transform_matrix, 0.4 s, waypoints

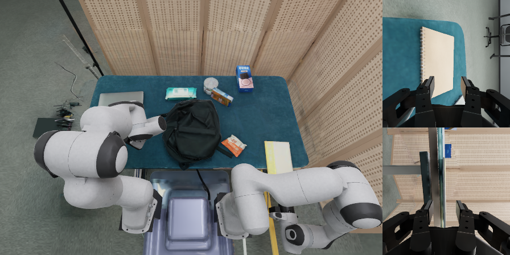R 135 -533 3, 100 -2 0, 0 -1 100, 36. L 306 382 131, -1 80 -60, 13 60 79, 42. Camera -128 -40 1134, 46 3 -89, 5 -100 -1
right matrix: 0.019 0.000 1.000 0.135 1.000 -0.013 -0.019 -0.533 0.013 1.000 -0.001 0.003; gripper: 0.036
left matrix: -0.991 0.131 -0.009 0.306 0.072 0.600 0.797 0.382 0.109 0.789 -0.604 0.131; gripper: 0.042

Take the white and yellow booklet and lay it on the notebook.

right matrix: 0.015 0.007 1.000 0.181 1.000 -0.013 -0.015 -0.534 0.013 1.000 -0.007 0.001
left matrix: -0.991 0.131 -0.010 0.306 0.071 0.600 0.797 0.382 0.110 0.789 -0.604 0.131
